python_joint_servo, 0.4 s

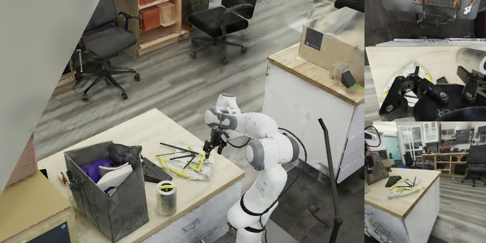R joints -4 -19 -21 -134 5 111 -27, 400 -145 228, -2 23 -97, -1 97 23, 87. Camera -909 1232 1827, 60 -54 -59, -66 -75 1
arm.servo_j([-0.063, -0.331, -0.364, -2.336, 0.089, 1.930, -0.473])
arm.gripper.move(0.087)

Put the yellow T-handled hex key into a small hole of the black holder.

arm.servo_j([-0.015, -0.386, -0.326, -2.404, 0.093, 1.986, -0.520])
arm.gripper.move(0.043)
